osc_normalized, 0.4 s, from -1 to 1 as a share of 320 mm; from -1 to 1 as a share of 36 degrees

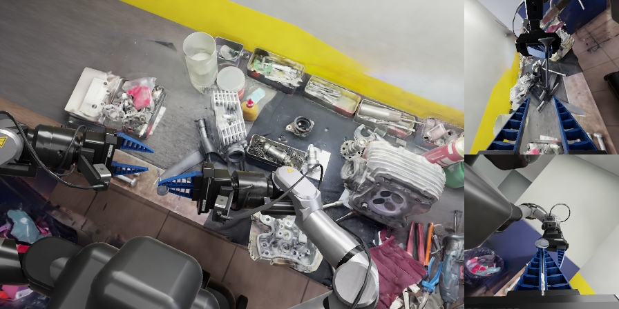R 253 63 272, -40 89 23, 73 15 67, 4. L 291 139 243, 34 -81 -48, -78 4 -62, 45. Camera 182 -132 1004, 26 11 -96, 41 -91 0

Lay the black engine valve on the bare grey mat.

[0.000, 0.000, 0.000, 0.000, 0.000, 0.000, 1.00, -0.054, -0.106, 0.019, -0.096, 0.060, -0.051, 0.09]
